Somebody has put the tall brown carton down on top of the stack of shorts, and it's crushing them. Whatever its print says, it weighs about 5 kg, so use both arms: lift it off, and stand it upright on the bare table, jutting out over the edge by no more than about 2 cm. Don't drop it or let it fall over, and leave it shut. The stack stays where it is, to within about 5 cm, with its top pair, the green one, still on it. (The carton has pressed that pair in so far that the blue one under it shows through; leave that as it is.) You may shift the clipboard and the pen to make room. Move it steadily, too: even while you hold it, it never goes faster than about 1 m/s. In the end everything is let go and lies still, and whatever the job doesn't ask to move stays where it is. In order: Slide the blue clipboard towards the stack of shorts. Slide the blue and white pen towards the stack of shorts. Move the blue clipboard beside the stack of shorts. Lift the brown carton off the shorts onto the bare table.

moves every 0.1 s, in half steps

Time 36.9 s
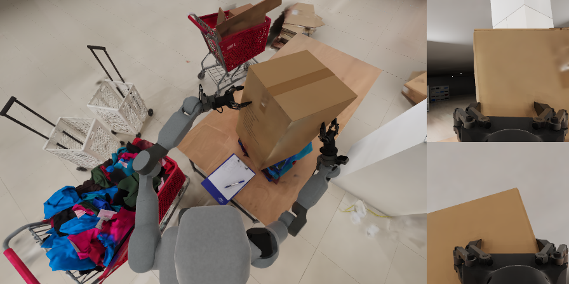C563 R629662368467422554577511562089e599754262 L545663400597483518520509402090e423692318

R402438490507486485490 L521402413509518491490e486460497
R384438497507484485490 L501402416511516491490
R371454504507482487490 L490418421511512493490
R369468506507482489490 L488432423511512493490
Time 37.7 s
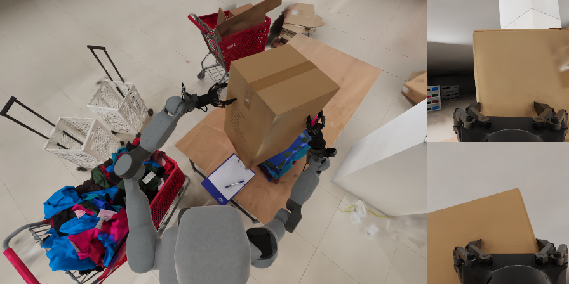C563 R611657374463423551573510568089e595756265 L525657400595483524526509404090e405689313

R384474495507484489490 L503436430509514491490
R376470496509482489490 L495434429511512491490
R384468491511484489490 L503432430511514491490
R382472493509484489490 L503432434511512491490
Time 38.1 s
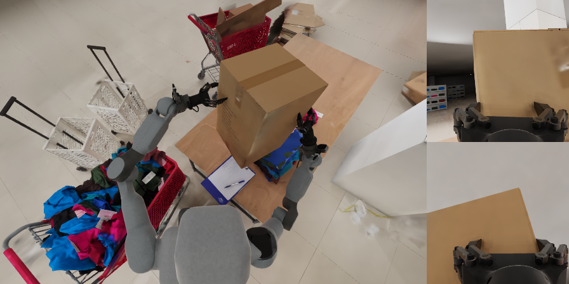C563 R601657378461423550570511571089e592758268 L514657402594483528530509405090e398690310

R374468492511482489490 L495434433511512491490e483508491
R383466489511484489490 L503436434511512491490e488506495
R380470491509482489490e472504530 L503434436511512491490
R374468490511482489490 L495434437511512493490
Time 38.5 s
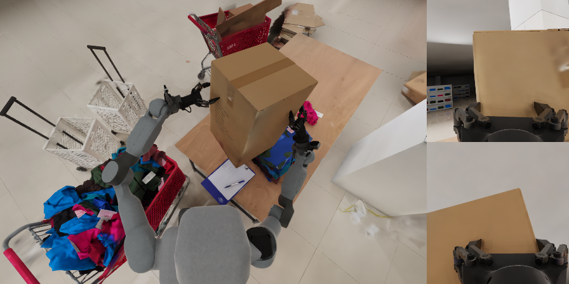C563 R591658382459423549567511573089e588759271 L502657402593483532534509406090e391692306

R383466487511484489490 L505434438511512493490
R379468486511482491490 L503432438511512493490
R373466488511482491490 L497432440511512493490
R381464485511482489490 L505434440513512491490e494504496
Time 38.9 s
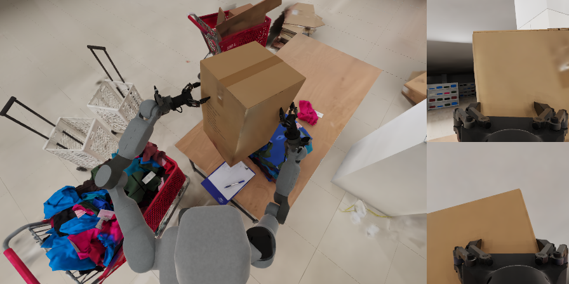C563 R580658386458423547564511576089e583760275 L491657403592484536537509408090e385693302

R379466485511482489490 L505432442513512491490e494508496
R373464486513482491490 L499434442511512493490
R381466485513482491490 L506436444511512493490
R377472486509480489490 L504434446513512493490
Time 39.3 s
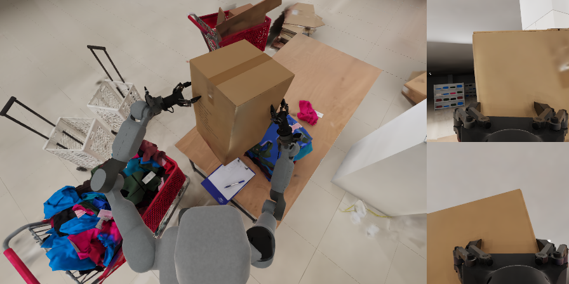C563 R570657390456423545561511578089e580760278 L481657404591483539541508409090e381695299

R371470488509480489490 L498434446513510493490
R379466483511482489490e469494536 L506436446513512493490
R377470484509480489490e469492536 L504434448513512493490
R371468486507478487490 L498434450513510493490
